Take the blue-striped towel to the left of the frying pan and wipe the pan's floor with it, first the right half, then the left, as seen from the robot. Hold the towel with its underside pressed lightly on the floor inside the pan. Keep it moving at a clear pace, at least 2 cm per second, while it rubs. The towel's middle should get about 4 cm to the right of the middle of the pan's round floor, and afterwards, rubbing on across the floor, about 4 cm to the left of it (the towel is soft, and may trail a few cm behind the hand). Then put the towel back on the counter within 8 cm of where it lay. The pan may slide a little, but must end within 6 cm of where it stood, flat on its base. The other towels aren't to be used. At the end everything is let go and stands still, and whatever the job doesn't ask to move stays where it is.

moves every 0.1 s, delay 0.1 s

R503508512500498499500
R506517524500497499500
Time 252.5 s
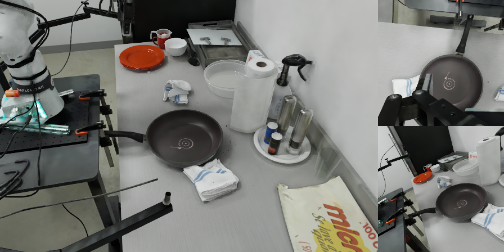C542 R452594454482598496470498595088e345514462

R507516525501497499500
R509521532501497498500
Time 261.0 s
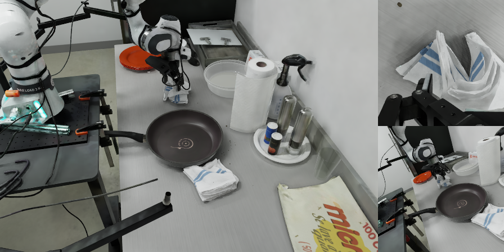C542 R477711550499600499432500573088e425555506

R501504501
R501503501500501499460
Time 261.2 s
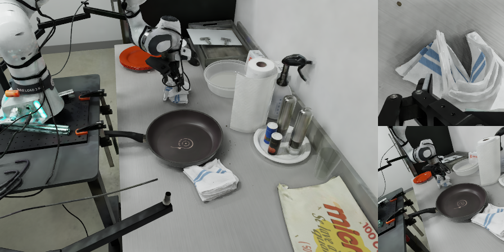C542 R478712550499600499432500573088e425555506

R500503501500501499460
R500503501500501500460
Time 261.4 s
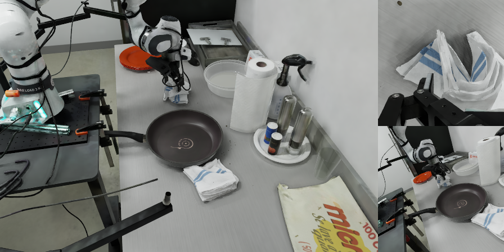C542 R478711550500600500432500574077e425555507

R497505500500500500460
R495508499500500501460
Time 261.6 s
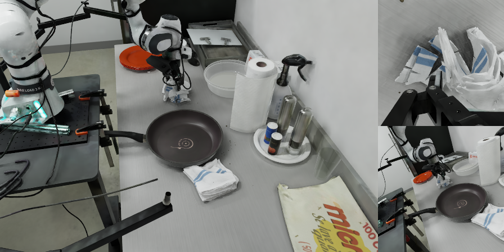C542 R479710550501600500433501574058e425554506

R493510498500500501460
R491511499500500502460
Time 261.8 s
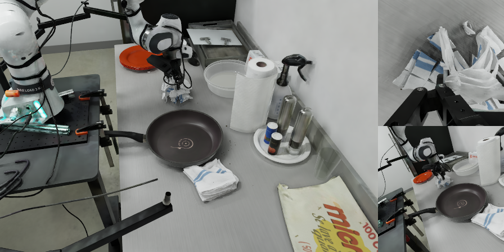C542 R480709550502600500433501574047e425554506

R490512499500500502460
R490512499500500502460
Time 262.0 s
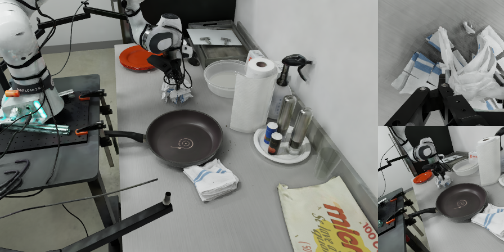C542 R480709550502600500433501574047e425554506

R490512499500500502460
R490512499
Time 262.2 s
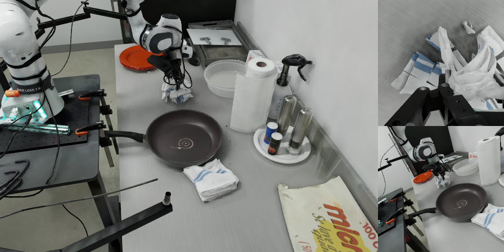C542 R480709550502600500433501574047e425554506

R490512499
R490512499
R490512499
R490512499
R490512499
R490512499
R490512499
R490512499
R490512499
R490512499
R490512499
R490498499
R490484499
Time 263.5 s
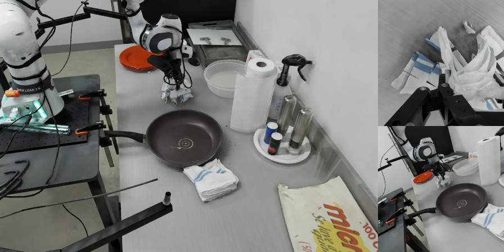C542 R480709550502600500433501574047e425554506

R490465499
R489446498
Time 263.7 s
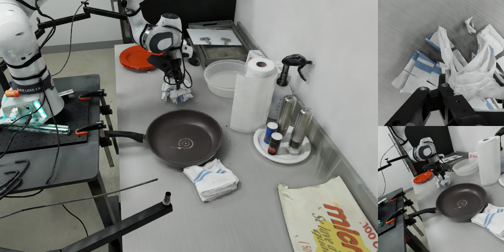C542 R481708551502600500433501574047e424553506

R487433497499495503490
R485425495499490503490
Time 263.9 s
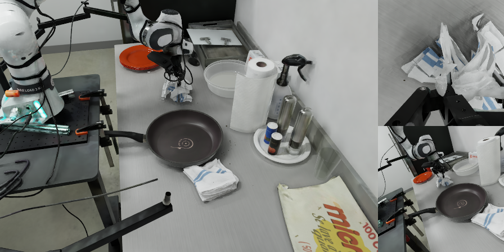C542 R482701552503600500432502573047e422548505

R485425487499483504490
R486429478499477504490
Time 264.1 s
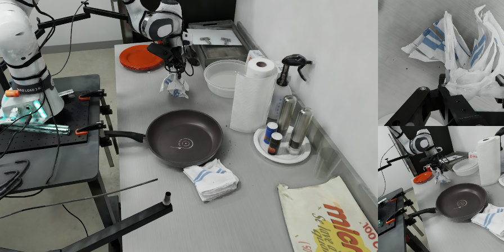C542 R481691553503600501428502569047e418542502

R489440462498473503490
R492450450498472503490
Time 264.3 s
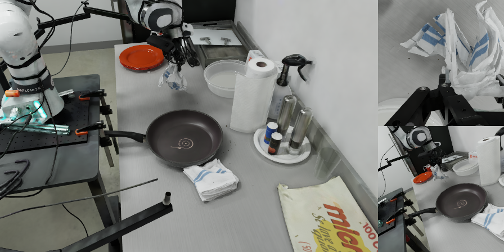C542 R482682550503600501420502560047e415537497

R492466443498472503490
R492478442499473503490
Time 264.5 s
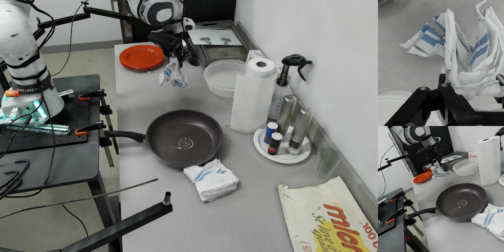C542 R483677543503600500413502549047e413533492

R490486452499478503490
R490490455499478503490
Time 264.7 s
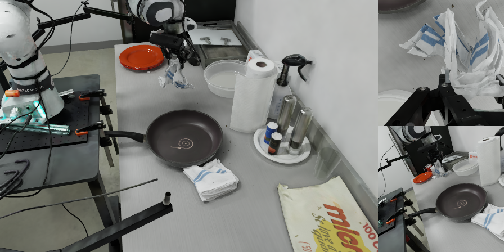C542 R484675535502600500408502539047e412531488

R492491456500477502490
R492491463500479502490
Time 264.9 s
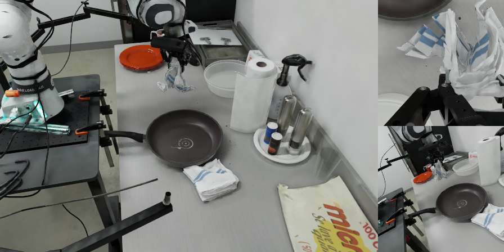C542 R484675529501600499405501530047e412530485

R495491459500479501490
R496490456501477501490
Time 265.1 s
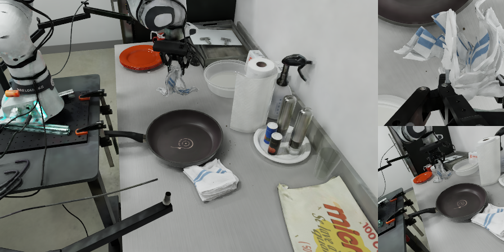C542 R484675523501600499402501521047e412529482

R496490462501480501490
R497490460501479500490
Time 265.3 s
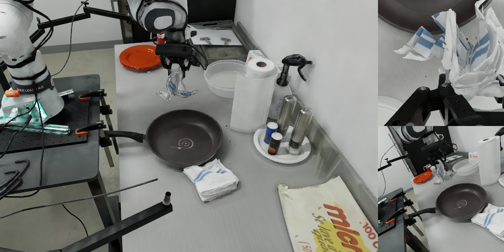C542 R485675517500600499401500511047e412529480

R497491458501478500490
R496491464501480500490
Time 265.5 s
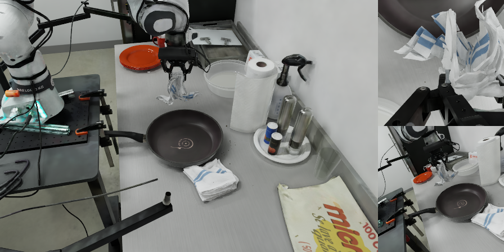C542 R486675511500600499400500502047e412528477

R497491461501479500490
R498491459501477500490
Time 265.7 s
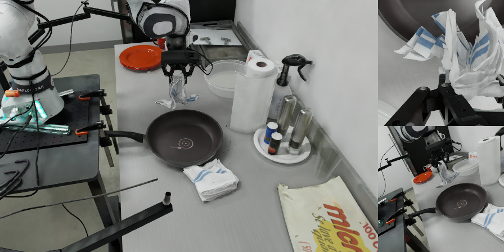C542 R487675505500600498400499493047e412528474

R498491465501480500490
R498492462501479499490
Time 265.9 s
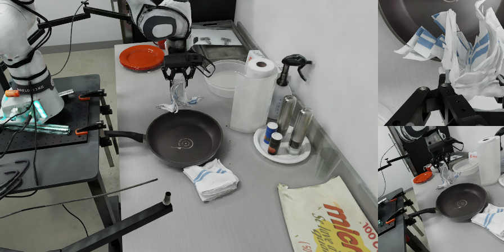C542 R488675499499600498401499483047e412528472

R498493460501478499490
R497493466501480500490
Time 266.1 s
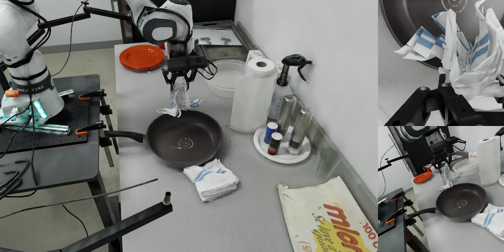C542 R489675493500600498403499474047e412528470

R498497463501479500490
R500502462502477500490
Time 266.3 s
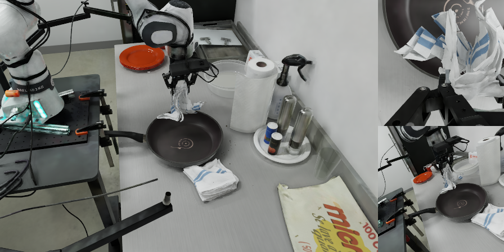C542 R490675487500600498406499466047e412528467

R499503469502480500490
R501515473502479500490
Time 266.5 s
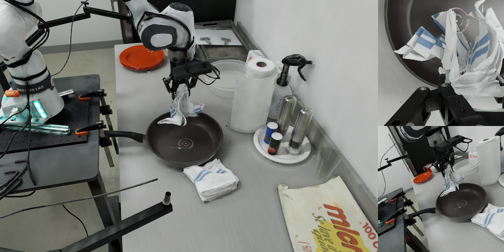C542 R490676481500600498410499457047e412528465

R503526478502477500490
R504527485502480500490
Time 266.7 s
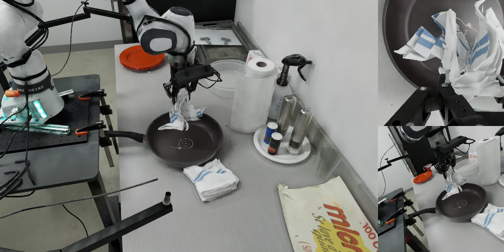C542 R490678477500600498415499448047e414529463

R507535489502484500490
R510539491502486500490
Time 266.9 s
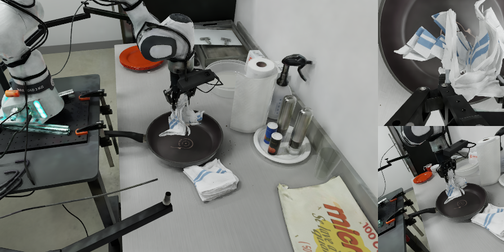C542 R490683475500600498419499441047e417532461

R510537493502489499490
R512536492502492499490
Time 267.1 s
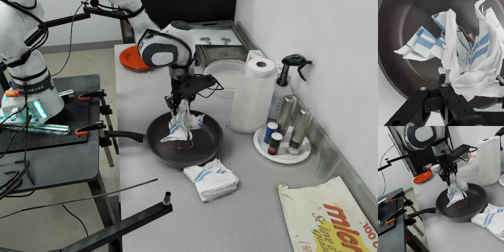C542 R491689474500600498422499437047e420535459

R513532492502495499490
R513527491501496500490
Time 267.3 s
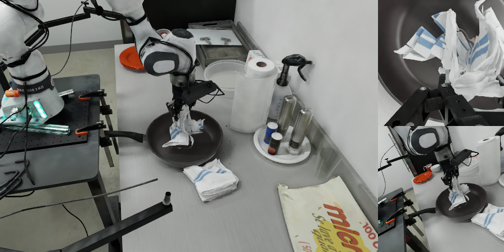C542 R492694472500600499423499436047e424539458

R512521493501497500490
R512517494501497499490
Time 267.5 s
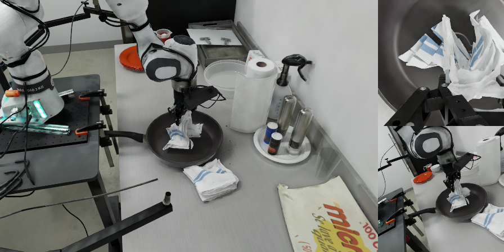C542 R493698471499600499423499436047e426542458

R511513496501497499490
R509511497501497499490
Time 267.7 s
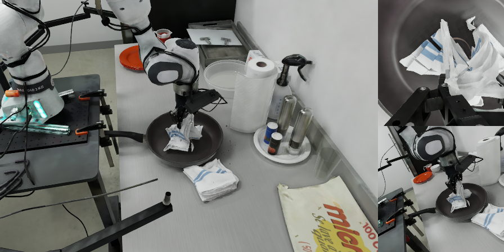C542 R495699469499600498423498436047e427544457

R508511499502497499490
R507511500502497499490
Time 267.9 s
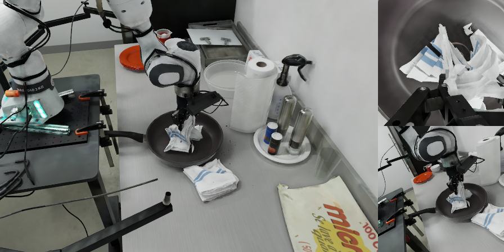C542 R496700468499600498424498435047e428545457

R507512501502497499490
R506512501502498499490
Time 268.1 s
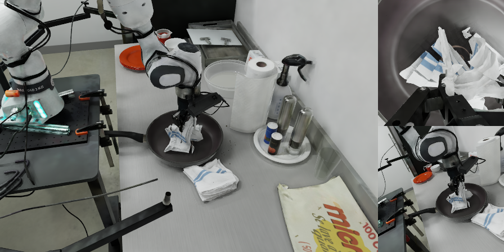C542 R496701467500600498424498435047e429546456

R505511503502498499490
R503509504502498499490
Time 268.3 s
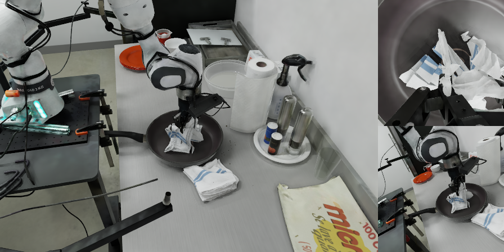C542 R497702467500600498424498435047e429547456

R502506505502498499490
R502505505502498500490
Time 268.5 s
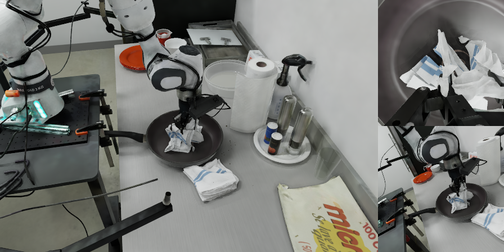C542 R497703467500600498424499435047e430547456

R501504505
R501504505
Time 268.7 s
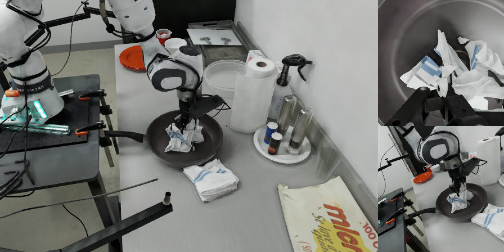C542 R497703467500600498424499435047e430548456

R501503505
R501502505
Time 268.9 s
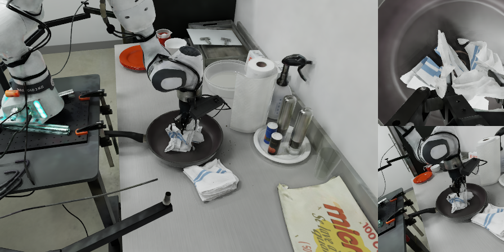C542 R497704467500600498425499434047e430548456

R500501504
R500500504
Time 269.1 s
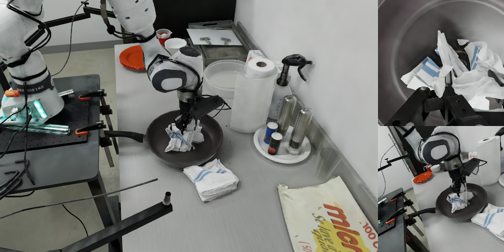C542 R498704467500600499425499433047e430548456

R499500503
R499500502
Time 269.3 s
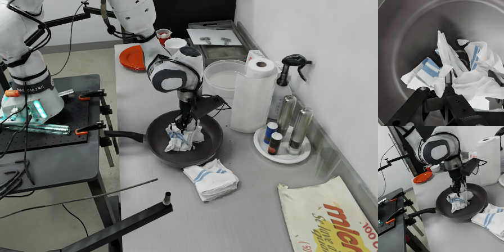C542 R498704468500600499426499433047e431548456

hold
hold
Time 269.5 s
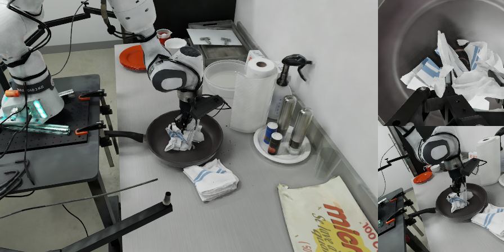C542 R498704468500600499425499434047e431549456

hold
hold
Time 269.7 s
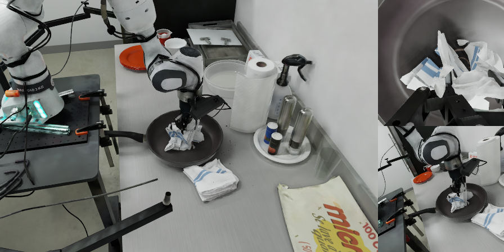C542 R498704468500600500425500434047e431549456

hold
hold
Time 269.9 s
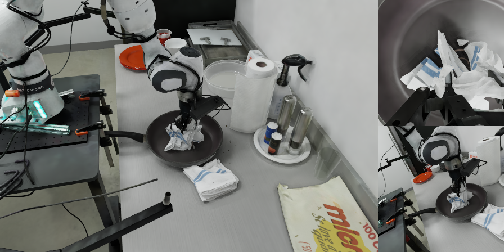C542 R498704468500600500425500434047e431549456

hold
R501499493
R503499486
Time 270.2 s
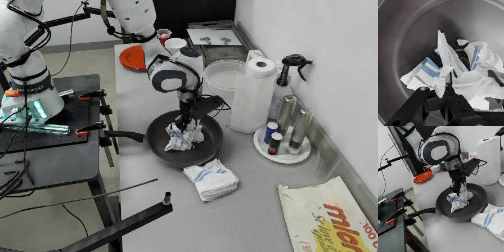C542 R498704468500600500425500434047e430549455

R505499479
R507499473
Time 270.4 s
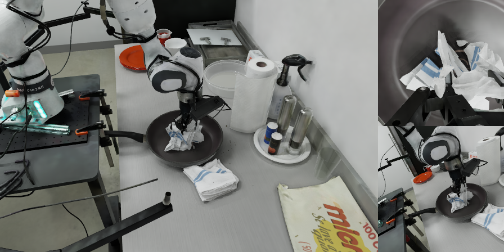C542 R498704466500600501425500434047e430549454

R508499470
R508500468
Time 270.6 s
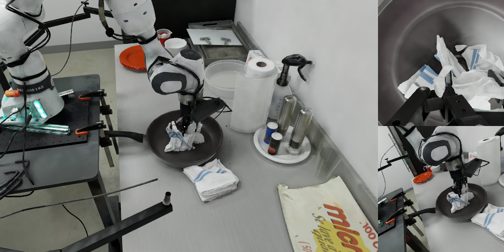C542 R499704463501600501425501434047e430549452

R507500468
R506502468
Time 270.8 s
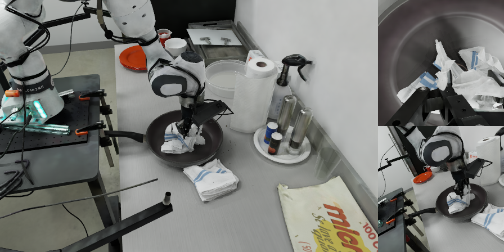C542 R501704460502600501425502434047e430550450

R505502467
R504501467498499502490
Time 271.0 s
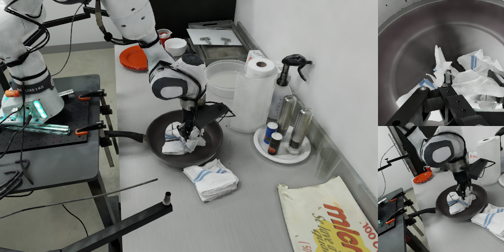C542 R502704456502600502425503434047e430551448

R498502468498499503490
R493501469498499503490
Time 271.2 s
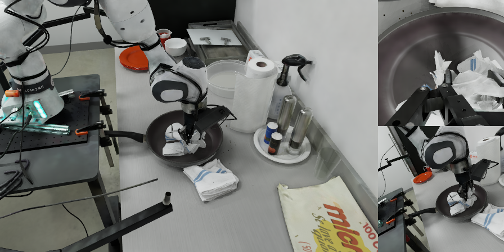C542 R503705452503600502425503434047e430551447

R488502482498499503490
R485500495498499503490
